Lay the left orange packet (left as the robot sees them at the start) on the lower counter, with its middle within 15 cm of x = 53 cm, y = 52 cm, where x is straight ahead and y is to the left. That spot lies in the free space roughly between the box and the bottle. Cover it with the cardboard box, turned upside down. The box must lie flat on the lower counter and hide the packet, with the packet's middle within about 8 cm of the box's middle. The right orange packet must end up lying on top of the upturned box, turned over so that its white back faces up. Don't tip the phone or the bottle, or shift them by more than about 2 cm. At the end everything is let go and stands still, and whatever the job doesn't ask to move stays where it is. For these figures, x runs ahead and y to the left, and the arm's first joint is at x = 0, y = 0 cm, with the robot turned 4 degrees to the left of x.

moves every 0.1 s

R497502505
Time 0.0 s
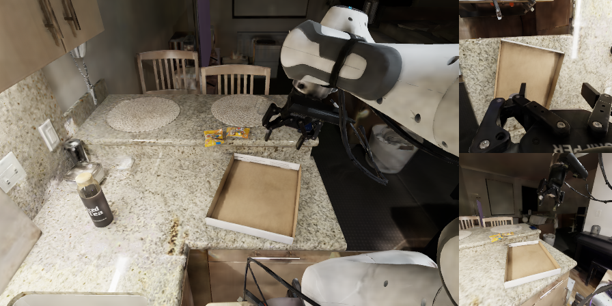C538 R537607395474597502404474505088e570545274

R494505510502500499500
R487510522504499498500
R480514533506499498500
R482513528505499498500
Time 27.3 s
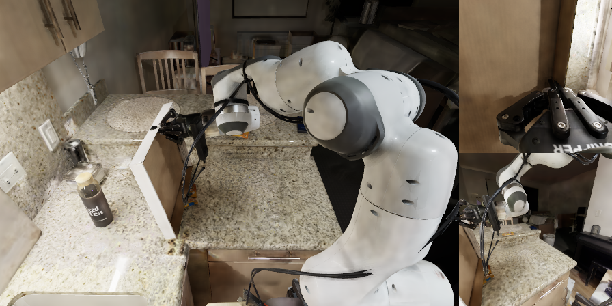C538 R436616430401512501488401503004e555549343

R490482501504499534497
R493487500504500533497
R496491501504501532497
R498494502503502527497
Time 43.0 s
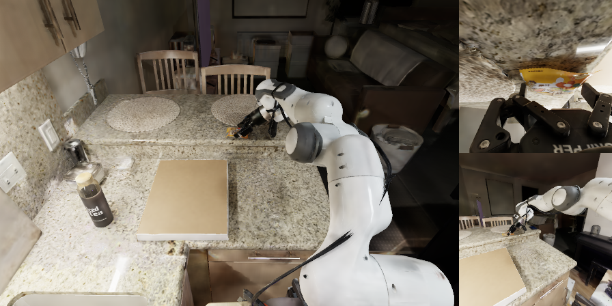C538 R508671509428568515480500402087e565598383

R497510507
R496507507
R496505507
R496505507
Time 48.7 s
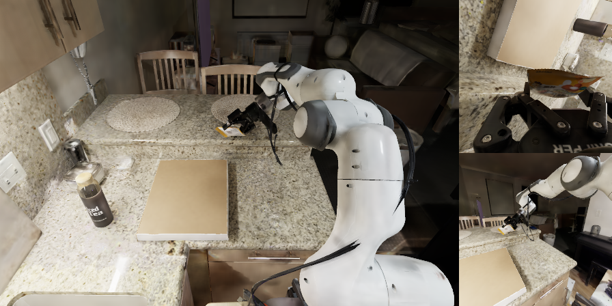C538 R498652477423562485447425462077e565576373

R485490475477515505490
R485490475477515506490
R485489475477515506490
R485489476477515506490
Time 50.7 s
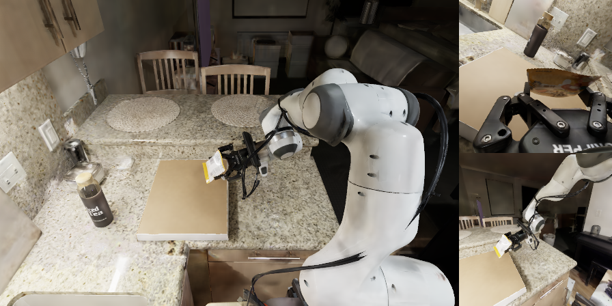C538 R482664432405525483474459587077e565561361

R477509504477517502490
R476511505477517502490
R475513507477517502490
R475517509478516503490
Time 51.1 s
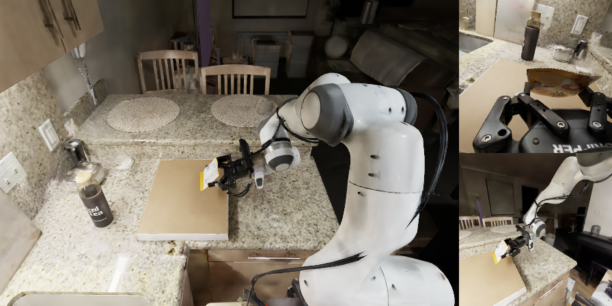C538 R478669427403521490487482597077e564562361

R476521511480515503490
R480515515487511502490
R484516518491509502490
R486514521494508501490
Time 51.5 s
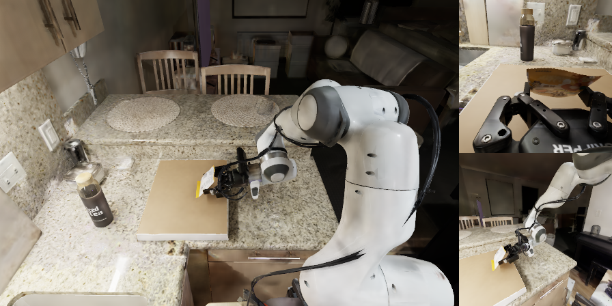C538 R475675424402519495494497600077e563564364

R487513522496507501490
R487510523498506501490
R487509523499506501490
R487508525500505501490
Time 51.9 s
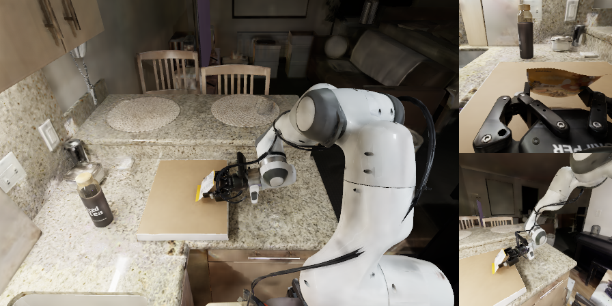C538 R474679423402518496496501600077e563566366

R487507526501505501490
R488507526502504501490
R488506527502504501490
R488506527503504501490
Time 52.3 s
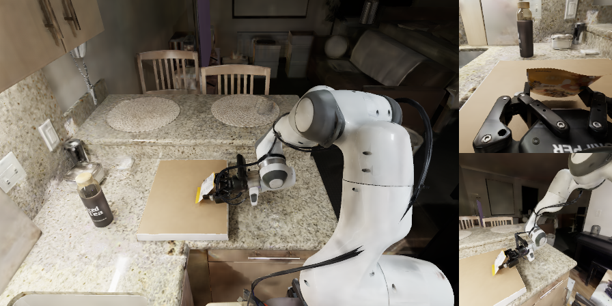C538 R474681423402518496496503600077e563568367

R488506527503504501490
R488505527503504501490
R488503526504504501490
R489501526504504501490
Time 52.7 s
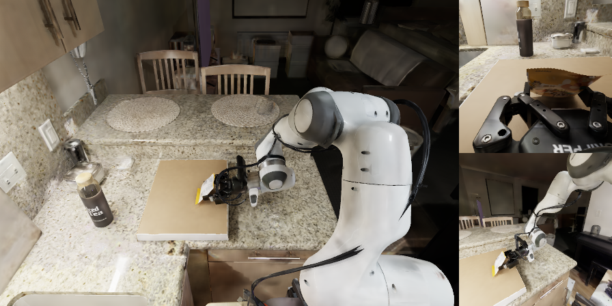C538 R474683423402518496496503600077e563569368

R489500526504504501490
R489500526504504501490
R489500526504504501490
R490500523503503501490
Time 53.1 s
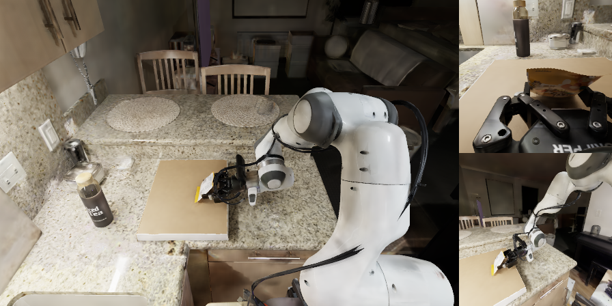C538 R473683426402518498498502600077e562570369

R492500517502502500490
R495499511
R498499505
hold
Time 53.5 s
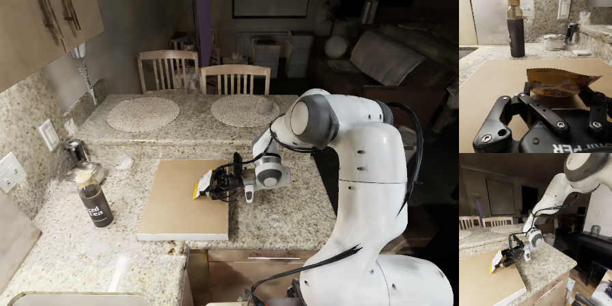C538 R471683430402518500500500600077e562571370

R502499499
R502499498
R502499498
R502499498
R502499498
R502499498
R502499498
R502499498
R502498498
R501498498
R501498499
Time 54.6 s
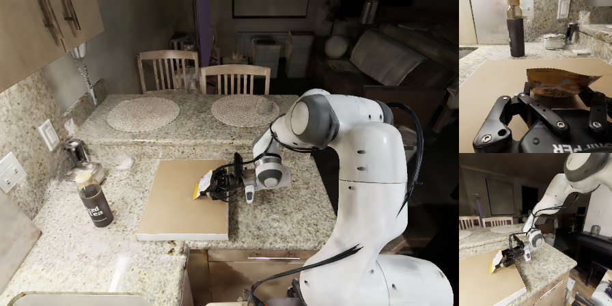C538 R471683430402518500500500600077e562571370

R500497499
R500497499
R500497499
R500497499500500500514
R500498499500500500511
R500499499500500500511
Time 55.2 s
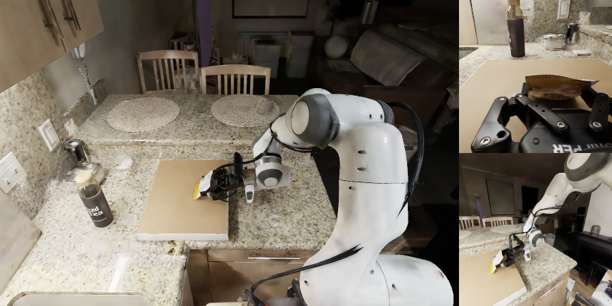C538 R471683430402518500500500600085e562571369

R500500500500500500505
hold
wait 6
R500501500500500498500
R501502500500500496500
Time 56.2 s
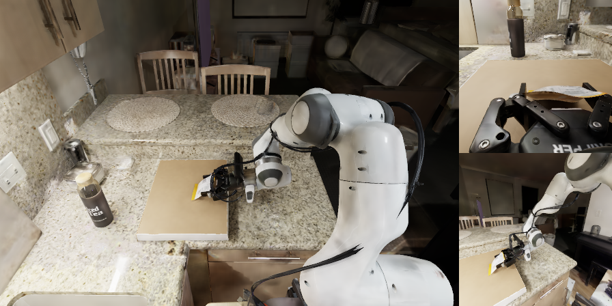C538 R471683430402518500500500600088e562570369

R501505500500500491500
R501506499500500487500
R501507498500499481500
R501508496499499477500
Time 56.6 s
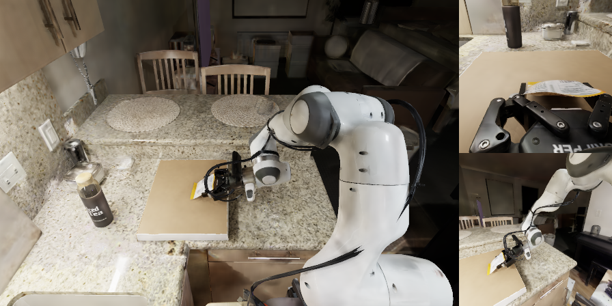C538 R472686431405530502502500600088e560568367

R503508495499498474500
R506507494499498473500
R510507495500498473500
R513507495500498474500
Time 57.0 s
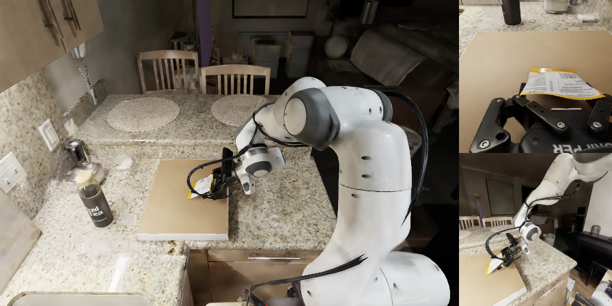C538 R473688431415553501501500600088e554562361

R518506496500498476500
R521505496500499477500
R527503497500499481500
R531502497499499483500
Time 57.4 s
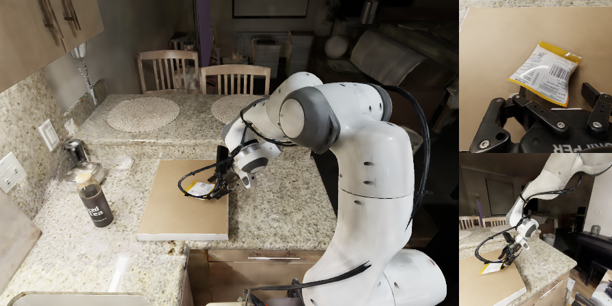C538 R479690431429570501501500600088e551558356

R536498497499499487500
R539494497499499489500
R539482496500499492500
R538471495500499493500
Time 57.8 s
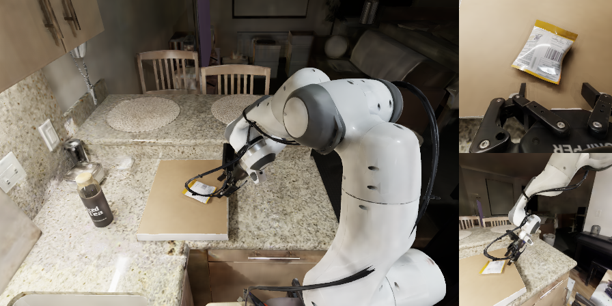C538 R488689431436576501502500600088e552556352

R533454493499498496500
R529441492499498498500
R523438491
R519441490
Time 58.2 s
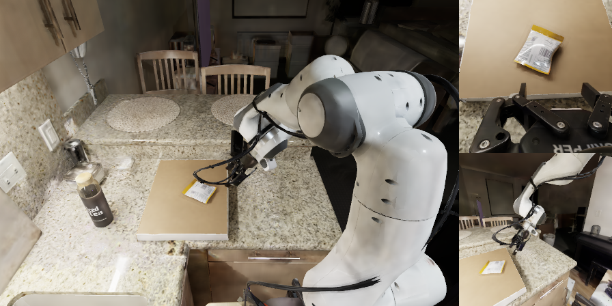C538 R498673433438578503502498600088e556548342

R514454488498498500500
R510467489498497499500
R506482490497497499500
R504493492497497499500
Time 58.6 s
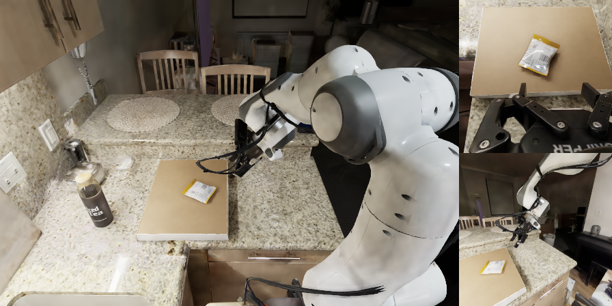C538 R500663431438578503502498600088e558544334

R502499493497498499500
R502501494498498500500
R502500495498498500500
R502499496498497500500
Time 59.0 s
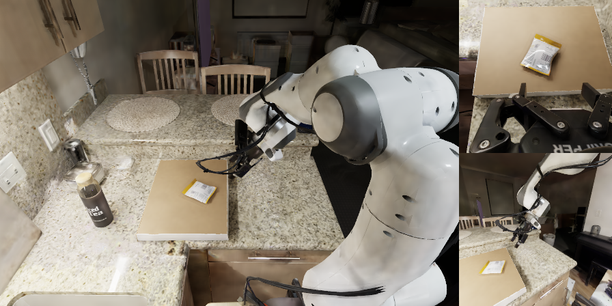C538 R500663430438579502502499600088e558544333

R502498497
R501498499
R499498501
R498498502
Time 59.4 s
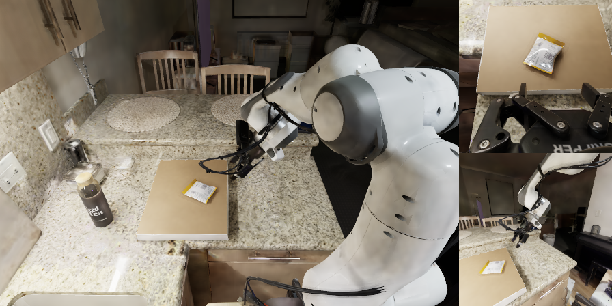C538 R501663429438579499500501600088e559544333

R497499502
R498500502
R498500502
R499501501
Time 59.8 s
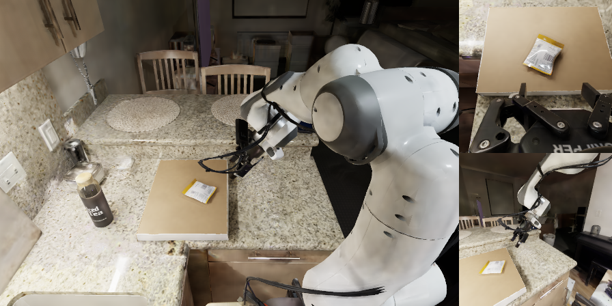C538 R501662430438579499500500600088e559544333

hold
R500502501
R500502501
R500502501
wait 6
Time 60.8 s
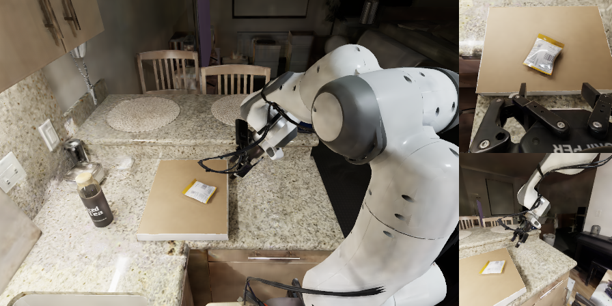C538 R501663430438579499500501600088e559544333

hold
hold
hold
hold
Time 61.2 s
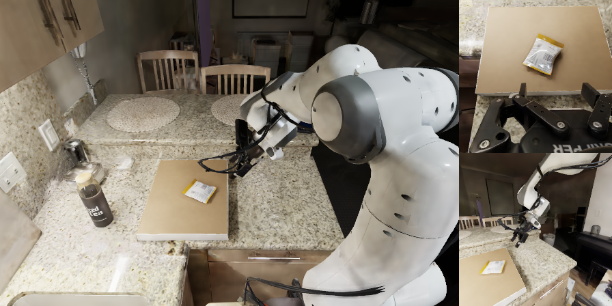C538 R501663430438579499500501600088e559544334

hold
hold
hold
hold
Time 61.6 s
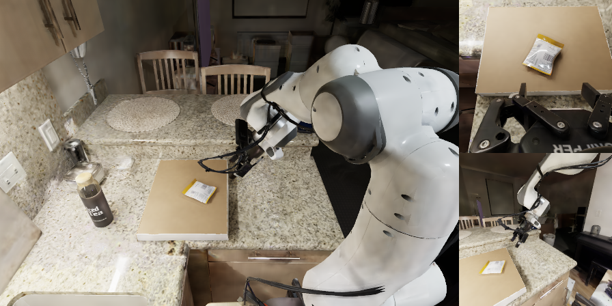C538 R501663430438579499500501600088e559544334

hold
hold
hold
hold
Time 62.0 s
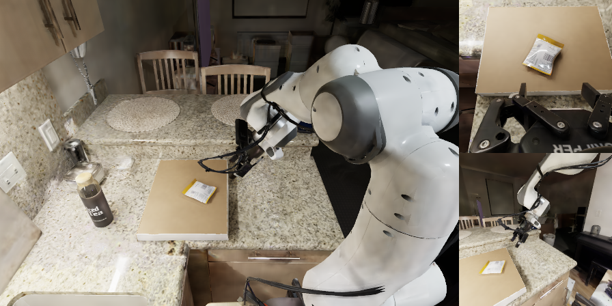C538 R501663430438579499500501600088e559544334

done
